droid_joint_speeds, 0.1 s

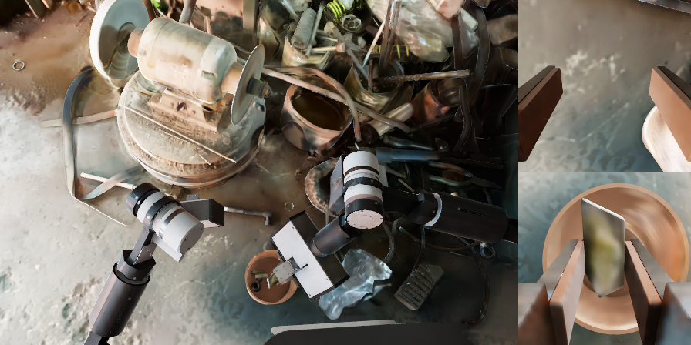R joints -37 106 15 -68 65 79 -43, 289 119 191, -21 36 -91, 87 49 0, 20. L joints -97 -91 124 -117 -13 111 -40, 422 279 132, 9 -25 -97, 0 -97 25, 48. Camera 222 201 950, 37 -6 -93, -5 -100 5

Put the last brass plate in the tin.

[0.30, 0.18, -0.52, 0.44, 0.45, -0.37, -0.06, 0.79, 0.00, 0.00, 0.00, 0.00, 0.00, 0.00, 0.00, 0.37]
